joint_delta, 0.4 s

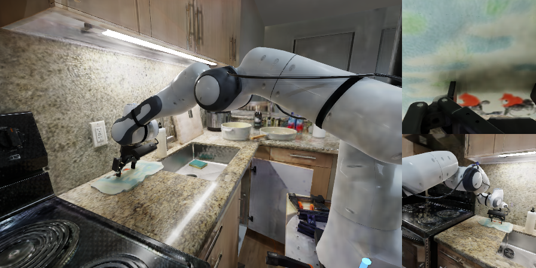R joints -10 65 3 -59 3 141 -12, 838 -122 10, 29 1 -96, -4 100 0, 88. Camera 167 438 392, 41 -88 -24, -91 -42 -2

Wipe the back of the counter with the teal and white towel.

R495487499499498464492500
